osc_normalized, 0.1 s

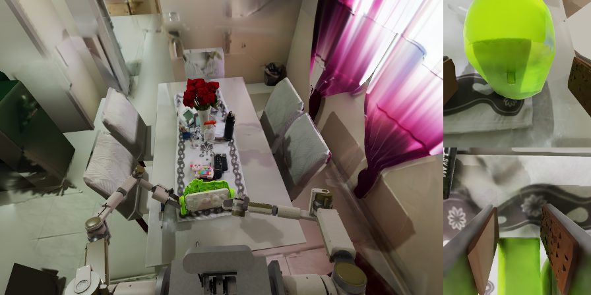R 505 -98 35, 28 3 -96, -13 99 -1, 31. L 523 232 72, -29 -81 -51, -77 -12 62, 84. Camera -73 -2 1302, 64 -2 -77, -4 -100 0

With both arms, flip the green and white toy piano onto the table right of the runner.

[0.000, 0.000, 0.000, 0.000, 0.000, 0.000, 0.89, -0.008, -0.013, -0.001, 0.000, 0.000, 0.000, -1.00]
